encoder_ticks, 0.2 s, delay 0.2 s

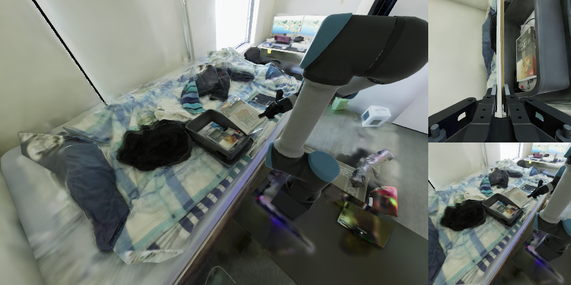R joints -252 -84 122 -60 -48 -85, 351 -120 234, 43 86 -29, 3 -33 -94, 8. Camera 63 505 769, 48 -44 -76, -70 -71 -4
-824,1090,3438,1361,1499,1080,8

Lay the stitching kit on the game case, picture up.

-585,1061,3473,1090,1531,1320,0
